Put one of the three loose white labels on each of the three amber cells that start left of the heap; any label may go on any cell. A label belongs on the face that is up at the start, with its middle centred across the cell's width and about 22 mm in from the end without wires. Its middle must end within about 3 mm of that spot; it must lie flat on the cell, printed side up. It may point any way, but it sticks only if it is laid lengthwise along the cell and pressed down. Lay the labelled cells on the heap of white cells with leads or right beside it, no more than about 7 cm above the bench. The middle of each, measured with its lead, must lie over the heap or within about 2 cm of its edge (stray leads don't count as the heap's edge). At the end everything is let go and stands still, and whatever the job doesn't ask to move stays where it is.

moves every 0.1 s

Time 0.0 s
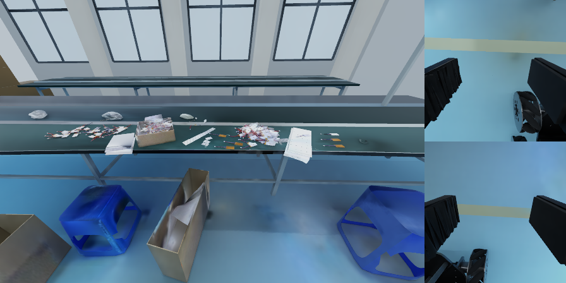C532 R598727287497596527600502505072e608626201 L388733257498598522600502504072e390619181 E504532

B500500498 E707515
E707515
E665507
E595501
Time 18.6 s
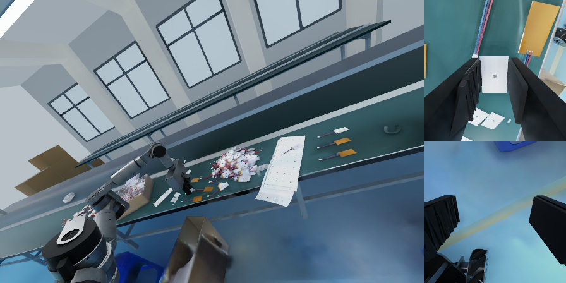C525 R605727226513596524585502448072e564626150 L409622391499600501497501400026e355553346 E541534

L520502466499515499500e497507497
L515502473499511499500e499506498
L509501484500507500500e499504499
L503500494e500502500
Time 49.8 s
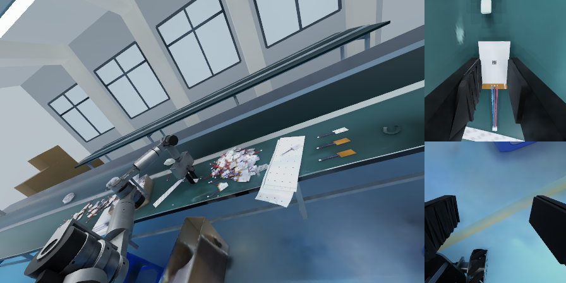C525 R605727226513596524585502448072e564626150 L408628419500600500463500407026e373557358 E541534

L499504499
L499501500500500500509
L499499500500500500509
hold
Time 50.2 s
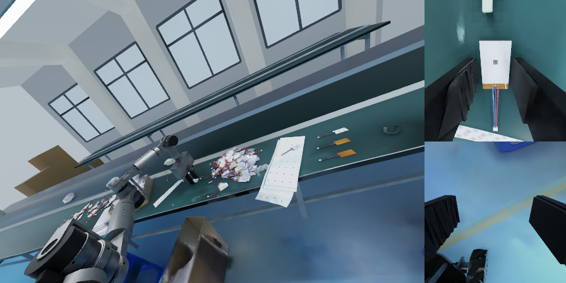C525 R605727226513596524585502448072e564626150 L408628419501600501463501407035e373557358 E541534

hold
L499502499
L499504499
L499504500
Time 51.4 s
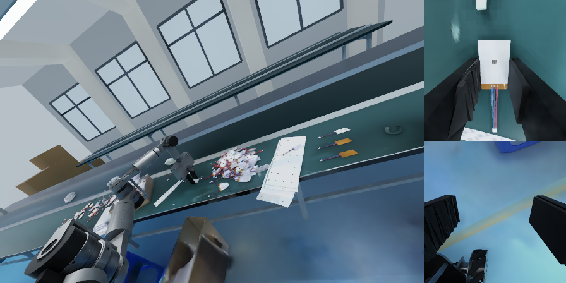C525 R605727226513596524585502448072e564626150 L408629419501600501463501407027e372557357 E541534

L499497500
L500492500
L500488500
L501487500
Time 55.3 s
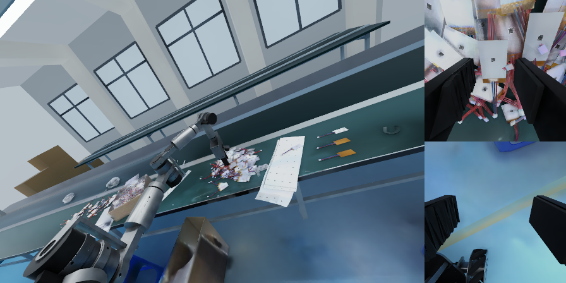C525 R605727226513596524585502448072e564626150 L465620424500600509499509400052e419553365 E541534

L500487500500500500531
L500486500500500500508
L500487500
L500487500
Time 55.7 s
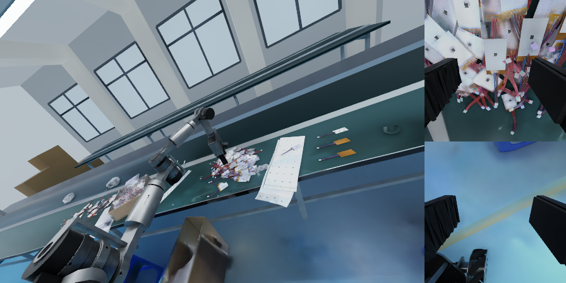C525 R605727226513596524585502448072e564626150 L465614424500600509499509400072e420551365 E541534

L500492500
L500498501
hold
hold
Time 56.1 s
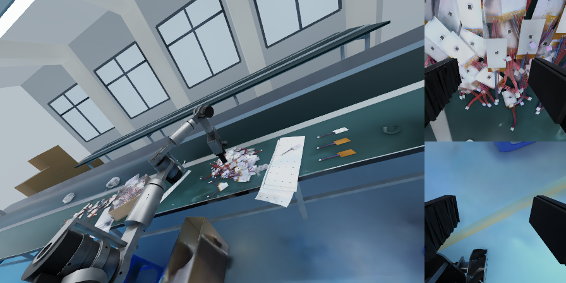C525 R605727226513596524585502448072e564626150 L465613425500600509499509400072e420550365 E541534

hold
hold
hold
hold
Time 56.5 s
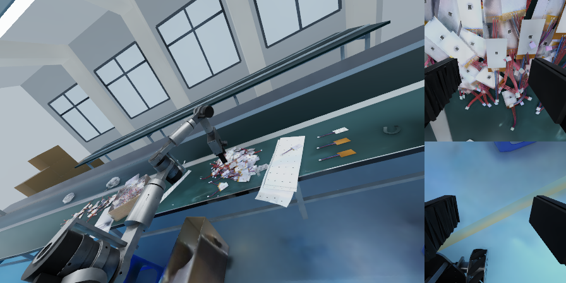C525 R605727226513596524585502448072e564626150 L465613425500600509499509400072e420550365 E541534

hold
hold
hold
hold
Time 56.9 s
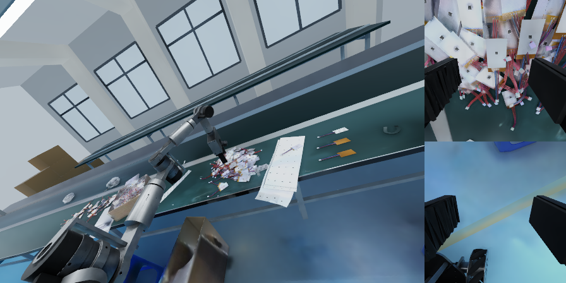C525 R605727226513596524585502448072e564626150 L465613425500600509499509400072e420550365 E541534

hold
hold
hold
hold
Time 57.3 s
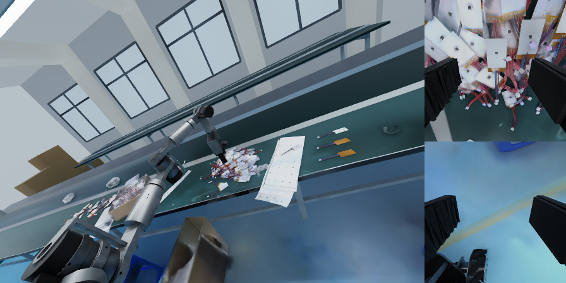C525 R605727226513596524585502448072e564626150 L465613425500600509499509400072e420550365 E541534

done
